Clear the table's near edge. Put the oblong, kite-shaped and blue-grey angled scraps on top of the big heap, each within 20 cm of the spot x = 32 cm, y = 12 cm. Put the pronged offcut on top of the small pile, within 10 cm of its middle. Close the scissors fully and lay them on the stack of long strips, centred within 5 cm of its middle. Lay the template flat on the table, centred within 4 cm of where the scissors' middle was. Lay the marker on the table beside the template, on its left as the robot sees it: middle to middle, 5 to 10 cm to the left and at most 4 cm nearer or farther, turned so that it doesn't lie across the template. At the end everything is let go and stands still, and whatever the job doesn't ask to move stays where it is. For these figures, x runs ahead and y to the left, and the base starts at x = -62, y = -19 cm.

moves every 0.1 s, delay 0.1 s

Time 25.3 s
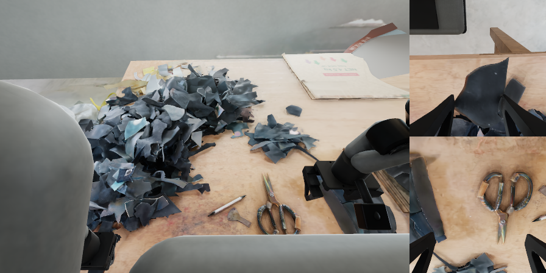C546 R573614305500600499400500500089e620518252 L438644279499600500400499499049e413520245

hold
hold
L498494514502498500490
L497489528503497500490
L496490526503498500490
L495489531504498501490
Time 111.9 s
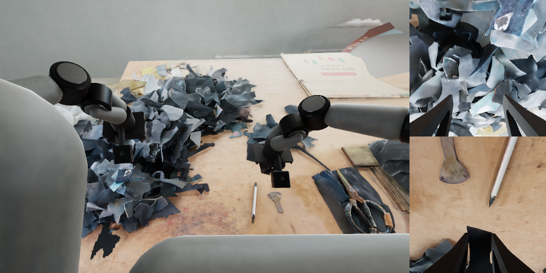C546 R551638342502600505400502501022e603546286 L447614351493596526402497482052e414534267

R514505519502503500490
R515505524503503500490
R522504534505505500490
R513501521503502500490
R513503519502502500490
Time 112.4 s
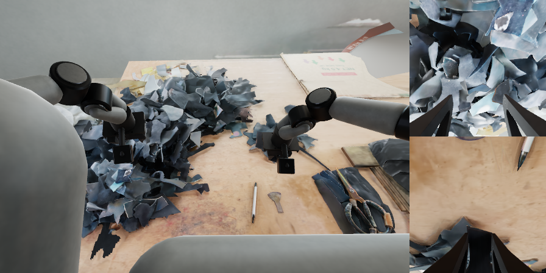C546 R560639355504599511400503508022e602549288 L447614351493596526402497482052e414534267

R513503525503503500490
R521503535505505500490
R513502521503503500490
R513504519502503500490
R513504525503502501490
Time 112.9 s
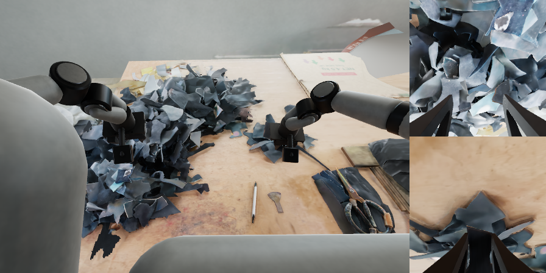C546 R567639366505599515401503513022e598551291 L447614351493596526402497482052e414534267

R520503533504504500490
R511502519503503500490
R509507515502502500490
R507509517503502501490
R510511517502503501490
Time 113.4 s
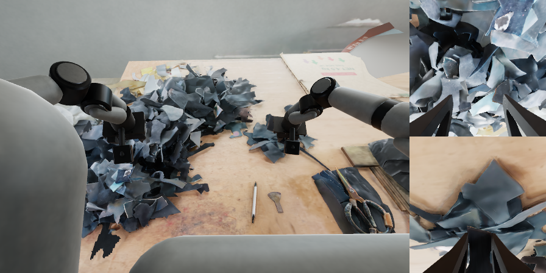C546 R573641376505598520401502517022e592554295 L447614351493596526402497482052e414534267

R507509513502502501490
R504511507
R499511503
R499511500
R501510500
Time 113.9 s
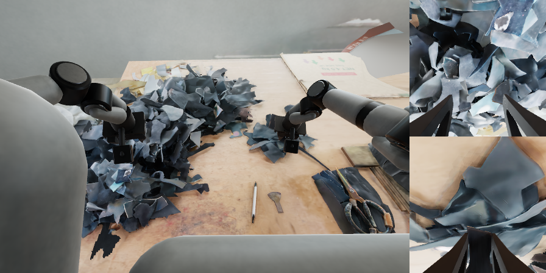C546 R576645382505597523402500520022e586557299 L447614351493596526402497482052e414534267

R502509501
R501508500
R500508499
R501507500
R501505500499500500520
